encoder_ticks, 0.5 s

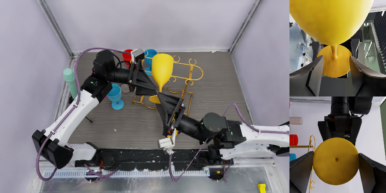R joints 88 49 57 -5 25 -94, 115 -16 425, 46 89 3, -6 -1 100, 75. L joints -32 74 76 -5 68 -80, 162 5 435, -17 -98 -2, -12 0 99, 45. Camera -170 25 965, 50 2 -87, -1 -100 -2
3047,2607,2691,1990,2338,976,75,1684,2892,2918,1989,2817,1134,45

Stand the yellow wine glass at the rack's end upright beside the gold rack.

3047,2607,2691,1990,2338,976,34,1650,2934,2949,1978,2816,1140,45
